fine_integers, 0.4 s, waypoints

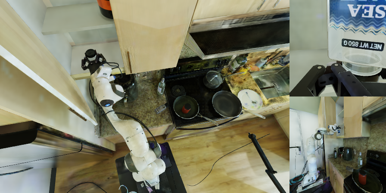R 708 142 846, 100 8 5, -8 100 0, 54. Camera 54 12 1446, 42 -13 -90, -31 -95 0
70836,14176,84590,-656,15186,613,5448

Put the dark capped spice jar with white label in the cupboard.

77618,15677,83090,-780,15049,903,1428
